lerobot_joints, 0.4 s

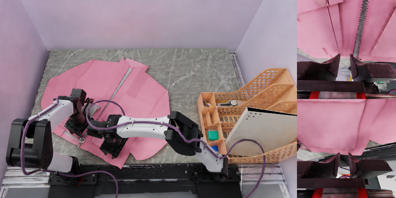R joints 76 129 103 -58 1 102, 87 153 38, 5 10 -99, -45 -89 -11, 31. L joints -5 82 41 -47 -6 27, 188 319 28, 5 9 -99, -54 -83 -10, 35. Camera -177 8 937, 52 -3 -86, -2 -100 2
{"right_j1.pos": 75.7, "right_j2.pos": 128.7, "right_j3.pos": 103.1, "right_j4.pos": -58.5, "right_j5.pos": 1.3, "right_j6.pos": 102.1, "right_grip.pos": 36, "left_j1.pos": -5.2, "left_j2.pos": 82.1, "left_j3.pos": 41.2, "left_j4.pos": -47.2, "left_j5.pos": -6.0, "left_j6.pos": 27.4, "left_grip.pos": 40}

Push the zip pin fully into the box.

{"right_j1.pos": 76.6, "right_j2.pos": 129.0, "right_j3.pos": 102.0, "right_j4.pos": -56.9, "right_j5.pos": 1.4, "right_j6.pos": 102.8, "right_grip.pos": 36, "left_j1.pos": -5.2, "left_j2.pos": 82.1, "left_j3.pos": 41.2, "left_j4.pos": -47.2, "left_j5.pos": -6.0, "left_j6.pos": 27.4, "left_grip.pos": 39}
